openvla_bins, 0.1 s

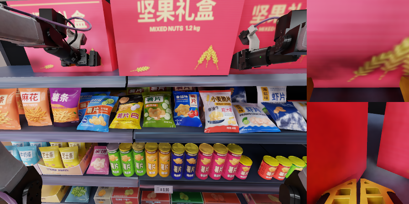R 303 -158 523, -47 -10 88, 88 -18 45, 0. L -300 -177 585, 6 -1 100, 100 0 -6, 93. Camera 111, -2 -91 -40

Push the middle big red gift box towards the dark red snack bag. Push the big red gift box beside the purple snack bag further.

128 128 128 128 128 128 0 128 128 128 128 128 128 255
